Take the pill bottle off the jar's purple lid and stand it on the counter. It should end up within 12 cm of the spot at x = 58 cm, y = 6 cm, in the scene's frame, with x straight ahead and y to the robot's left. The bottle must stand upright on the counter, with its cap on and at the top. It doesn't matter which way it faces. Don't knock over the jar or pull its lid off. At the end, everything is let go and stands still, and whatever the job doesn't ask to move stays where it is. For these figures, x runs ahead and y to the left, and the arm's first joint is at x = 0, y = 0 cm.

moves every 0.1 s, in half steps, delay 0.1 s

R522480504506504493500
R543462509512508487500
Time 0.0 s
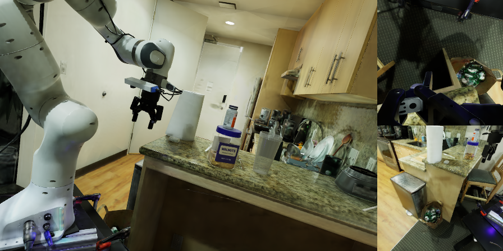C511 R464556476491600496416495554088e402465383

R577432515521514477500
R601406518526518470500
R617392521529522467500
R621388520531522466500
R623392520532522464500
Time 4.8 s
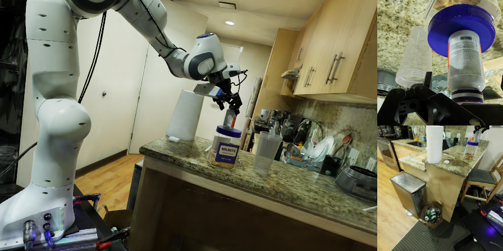C511 R557525497555575538441502581088e426460408

R518514524
R511508520
R504502514504500501460
R498498512504500501460
R497498510504500501460
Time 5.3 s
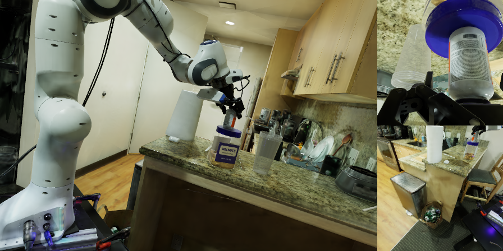C511 R560527499555575538441502581076e431460411

R495498509504500501460
R495498509504500501460
R495498509503500503460
R496500507503500503460
R497500503503500503460
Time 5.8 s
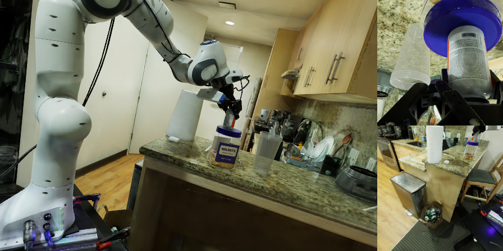C511 R560527500555574539441501581051e431460411

R498500501502500501460
hold
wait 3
R496484501
R496466501
R479438506
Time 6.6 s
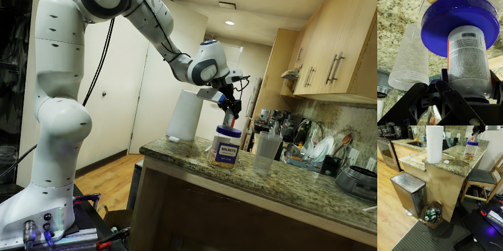C511 R560527500554574539441500581051e430460411

R464416508
R463430504
R470452497
R480478490
R487494488497504503490
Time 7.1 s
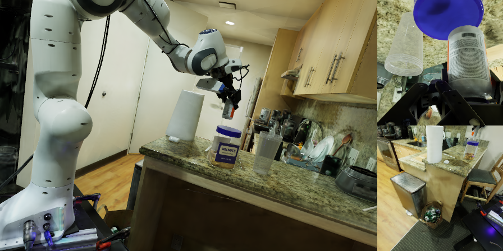C511 R557516503555573541440500580051e428460409

R492498491
R495498494
R497498495
R499498496
hold
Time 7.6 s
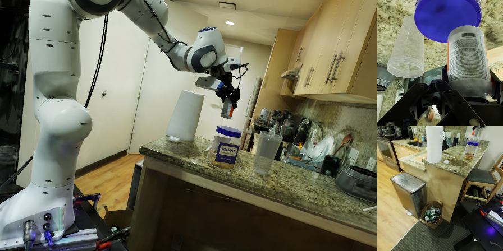C511 R556516502554574540441500581051e427460408

hold
hold
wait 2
R474502511500496500490
R449502522500494500490
R424506531500490500490
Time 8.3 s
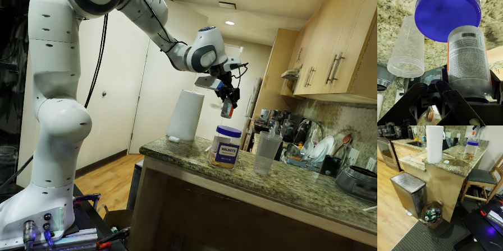C511 R554516503554574540440500580051e425460408

R408510535500490500490
R402514533500490500490
R403522531500490500490
R407530531502488501490
R412534530502488501490
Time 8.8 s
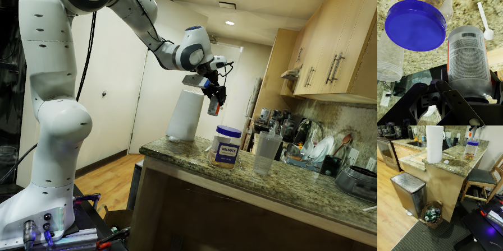C511 R537519511550575542435501576051e420459405

R420546528504490499490
R426554530505490497490
R431560527505490497490
R441572524505488497490
R448578520505488497490
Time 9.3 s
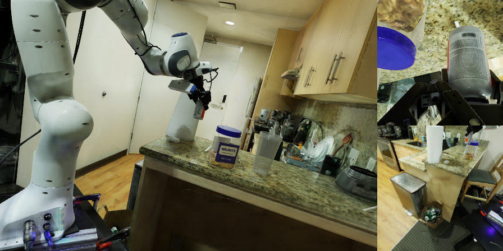C511 R524529516547576545430501571051e417459403

R455580518505488497490
R466586517505488497490
R473590519505488497490
R482594520505488497490
R488596517505488497490
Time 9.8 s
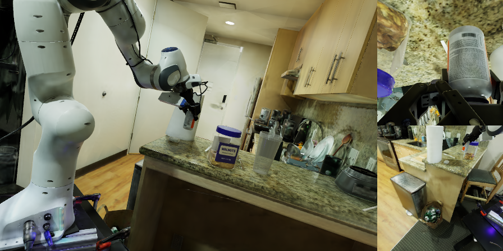C511 R516545518544576548426500567051e419459405

R495596515505490497490
R500588513505492497490
R503568511503494497490
R505556510503496497490
R508546509503496497490
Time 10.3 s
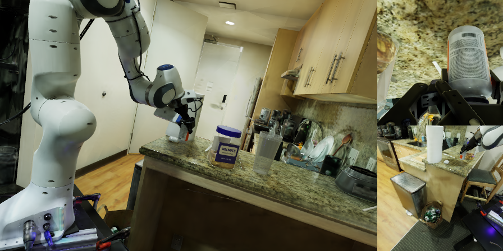C511 R514561519542576550423500564051e425460411

R508540509504498495490
R508534507504498495490
R508530507504498495490
R509526505
R507518504
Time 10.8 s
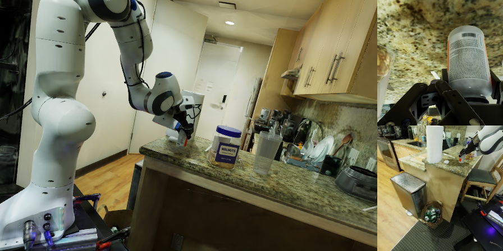C511 R514567519542576550423500564051e428460416

R507516504
R508516502
R508518502
R510516503
R510512503
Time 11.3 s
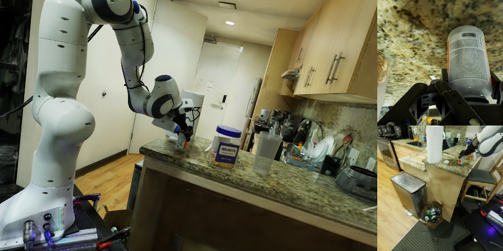C511 R513570519541576550423500564051e429461417

R510506503
R510502503
R508502502
R508502502
R508504502
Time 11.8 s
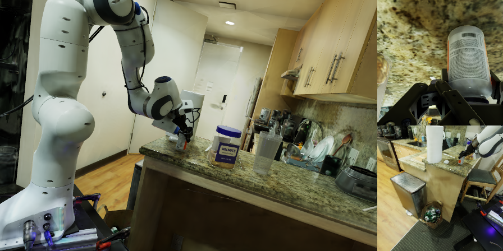C511 R514570520542575551423500564051e430461418

R504504499
R502502501
hold
hold
R499502498499500502537
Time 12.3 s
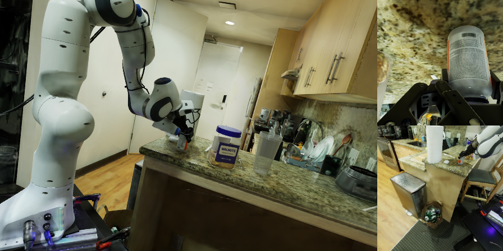C511 R515570520543574552423501563051e431461419

R499500498499500502537
R499500498499500502537
R498500499499500502529
R487482488499500502520
R477466479501500502512
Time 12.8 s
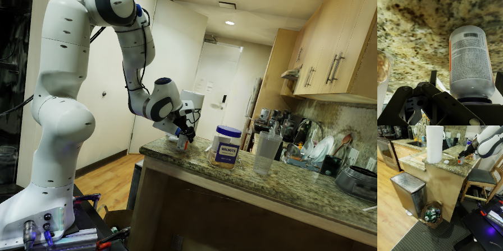C511 R515570520543574552422501563081e430461418

R459432456
R444402437
R433376423
R427364415
R441398432
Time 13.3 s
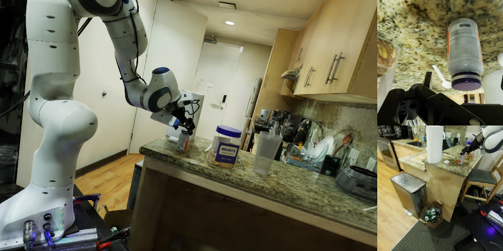C511 R509556513542574552422500563088e421460405

R457440449
R472478467
R485500481
R493504489
R496502493
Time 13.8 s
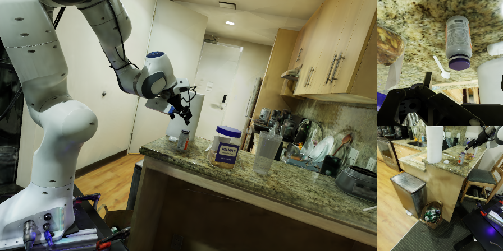C511 R504548508542574553422500563088e411461392

R497498495
R497496495
R499494498
R499494498
hold
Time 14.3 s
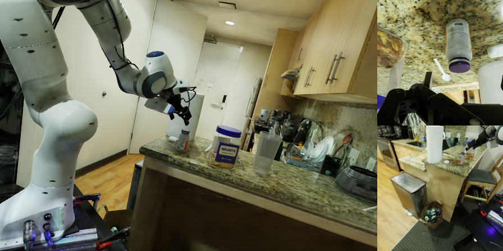C511 R504548507542574552422500563088e411461392

hold
hold
hold
hold
hold
